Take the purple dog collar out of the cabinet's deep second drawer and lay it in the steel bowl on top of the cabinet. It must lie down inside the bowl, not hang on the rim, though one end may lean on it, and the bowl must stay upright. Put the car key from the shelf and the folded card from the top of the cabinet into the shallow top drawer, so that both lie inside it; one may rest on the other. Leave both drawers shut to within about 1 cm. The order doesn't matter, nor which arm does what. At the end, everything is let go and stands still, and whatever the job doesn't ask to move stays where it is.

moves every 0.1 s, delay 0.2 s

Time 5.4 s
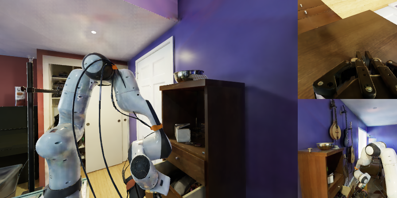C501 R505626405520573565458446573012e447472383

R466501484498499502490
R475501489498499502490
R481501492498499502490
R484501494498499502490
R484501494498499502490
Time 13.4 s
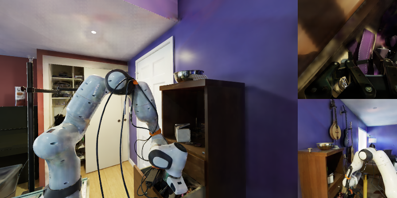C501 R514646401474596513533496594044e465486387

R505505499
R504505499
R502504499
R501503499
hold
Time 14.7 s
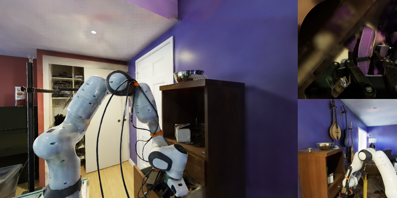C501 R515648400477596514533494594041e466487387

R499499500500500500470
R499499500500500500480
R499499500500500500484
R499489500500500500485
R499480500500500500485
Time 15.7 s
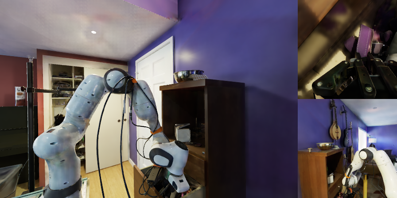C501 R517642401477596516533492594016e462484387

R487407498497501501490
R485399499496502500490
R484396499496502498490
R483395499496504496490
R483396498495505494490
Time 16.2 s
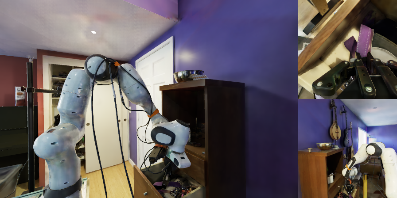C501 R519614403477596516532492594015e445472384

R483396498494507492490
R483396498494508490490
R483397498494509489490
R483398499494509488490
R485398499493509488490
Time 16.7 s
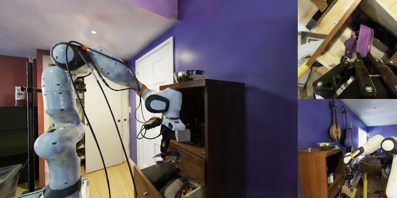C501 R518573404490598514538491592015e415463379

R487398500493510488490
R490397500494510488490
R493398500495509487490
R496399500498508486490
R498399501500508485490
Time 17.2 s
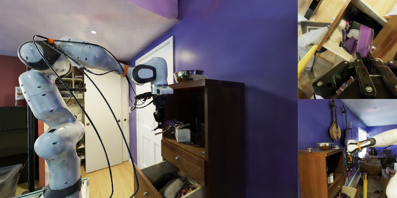C501 R515539406507599511543488589015e393464376

R501400502502507483490
R502400502504506482490
R504400504507504481490
R505400506510503480490
R509401510513501479490
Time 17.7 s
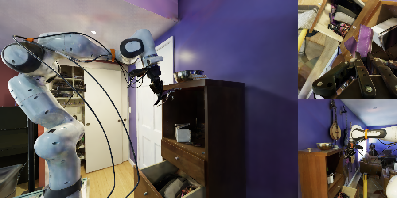C501 R517498408533593514543471586015e382467374

R514402513515500477490
R526408519514500479490
R536414525513499481490
R550428533510499487490
R563440540508499491490
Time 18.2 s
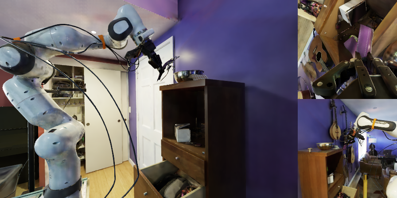C501 R520465413556578526532450580015e379468374

R569455542505500496490
R571465543504501499490
R560474536503501500490
R549478528
R532482516
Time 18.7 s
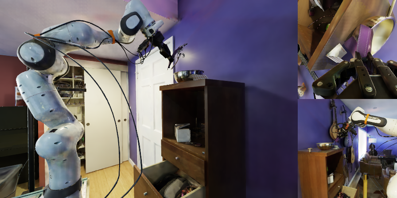C501 R539447427563570534524441577015e396464377

R518485508
R508488503
R503492501500503501490
R501494501500503502490
R501497500
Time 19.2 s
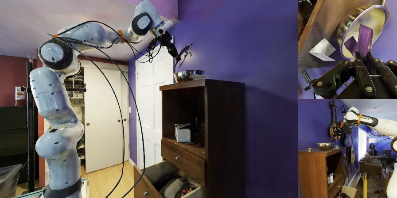C501 R547444431564568535523440576015e407463380

hold
R502501499
R502502499
hold
hold
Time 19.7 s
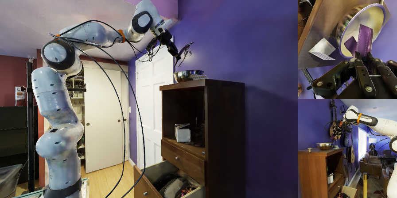C501 R548443431564570533526440576015e409463380

hold
R498500499
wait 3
R504502507503504502490
R511504514505509504490
R522508527510516509490
R533512539513522512490
R543518546515525515490
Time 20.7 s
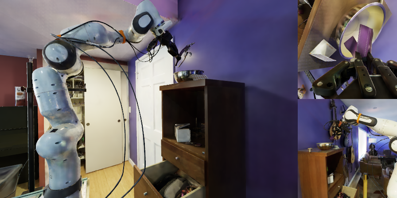C501 R549444433564571531534438571015e413463382

R549523549516526516490
R546532540511520516490
R541539530506515515490
R531537519502508512490
R523532512500504510490
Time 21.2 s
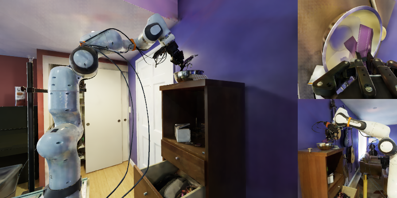C501 R561456448557579524563440548015e429466388

R515524508499502507490
R510518506499501506490
R506510505500500503490
R504504505
R503500504
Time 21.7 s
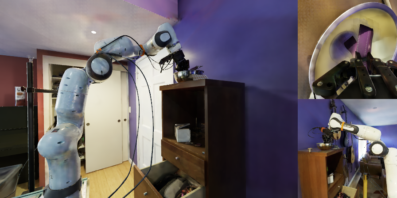C501 R567467450549585521571448547015e440470392

R501498503
R501499503
R501500503
R502500503
R502501502
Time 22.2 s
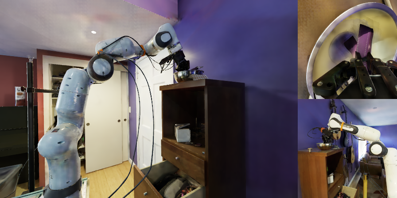C501 R567467451549585521571447547015e441471392

hold
hold
R500499498
R500499498
hold
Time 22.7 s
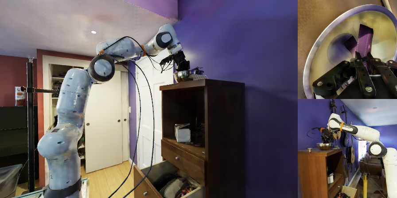C501 R568467451549585521571447546015e442471393

hold
hold
hold
R499501500500500500516
R499501500500500500516
R497491499501500498516
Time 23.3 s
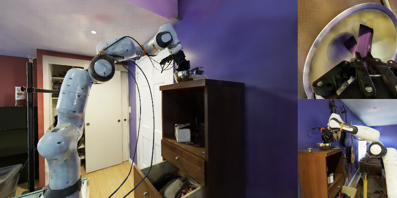C501 R568467451549585521571447546015e442471393

R494481498502500496508
R488463494504499492500
R483448490505499489500
R473449479504494490500
R465457470503489493500
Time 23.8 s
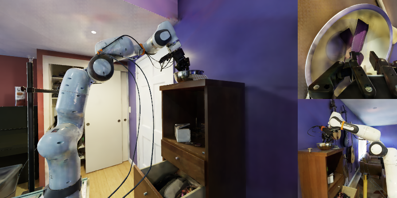C501 R566459450553581523568442545031e439470391

R455477453499482499500
R447495438495477504500
R440513427492472508500
R437522423492469510500
R441540428494467510500
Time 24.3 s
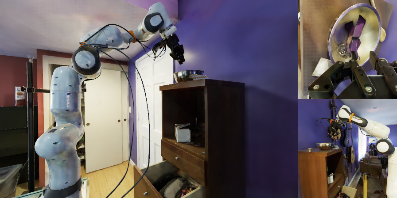C501 R551446434549581533557442559031e428465385

R448555435496466509500
R460575448499468509500
R468589458501469508500
R475599469504472508500
R479603476505474507500
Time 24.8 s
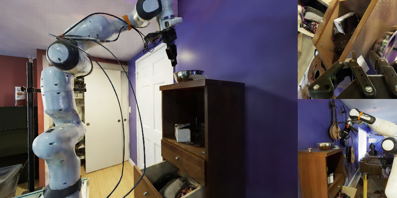C501 R534464410523589540535454582031e417463379

R481604479506475506500
R484602481507476505500
R487600481508478504500
R488599481508479503500
R488599481508480501500
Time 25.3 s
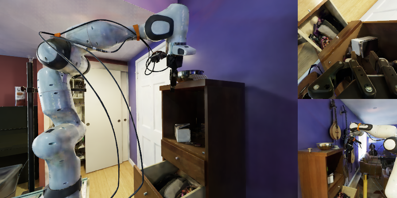C501 R529501401497589546512455588031e415463376

R486599481508481500500
R480597480509484497500
R475595479509486494500
R467592478510489490500
R461590478511492488500
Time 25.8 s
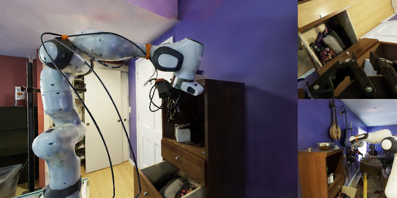C501 R523537394482585549491449585031e417463375

R455588478512494486500
R450586479512495484500
R448584480512495484500
R449583481511496484500
R455584484510497484500
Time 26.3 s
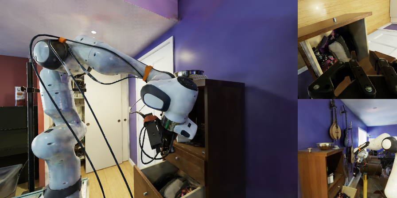C501 R512567385485581557477442578031e416463373

R462586486509498485500
R473588490506500488500
R483591492504502491500
R493585495502503493500
R500579497500503495500
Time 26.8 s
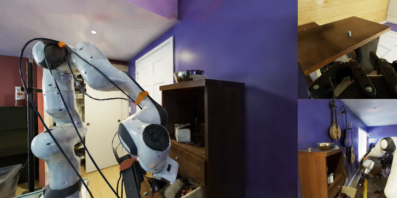C501 R498596381496575566463437569031e421464371

R507561499498502497500
R515544503497500499500
R514526501497500499500
R511515499497500498500
R505509495497501498500
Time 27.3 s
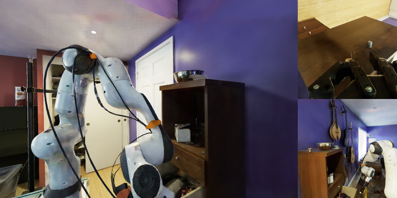C501 R499619383500572569462436567031e442470373

R501506494497501498500
R499505494498501498500
R498505494498501499500
R498505495
R497504496
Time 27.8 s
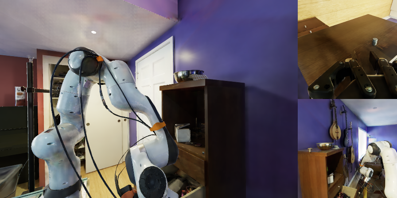C501 R501620383501573568461437567031e446472374

R497503497
R497501499
R497500501
R498499501
hold
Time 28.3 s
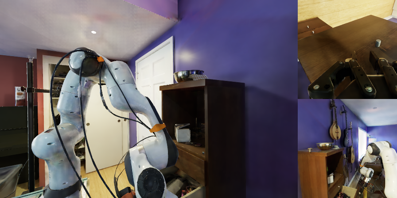C501 R501621381501574567462438569031e446472374

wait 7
R505498503
R510498506
R515498509
R520499511
R527500515
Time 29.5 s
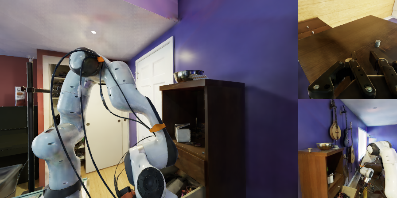C501 R501621382501574567461438568031e447472374

R533501518
R548502526500502500500
R560502533
R572503539501502499500
R579503543502502499500
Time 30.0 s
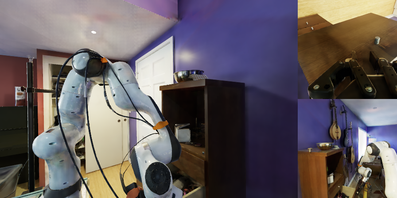C501 R510620387503574567461439569031e449474376

R582504544503503499500
R582505544503503499500
R576507540503503499500
R569508536502502500500
R556509528
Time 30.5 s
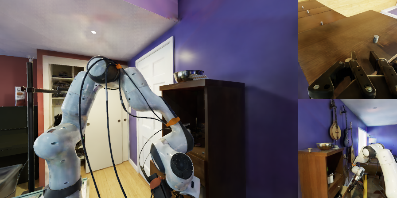C501 R531619400507573568461440569031e456478381

R545510522501502501500
R535510517
R529510514
R521510511
R516510509
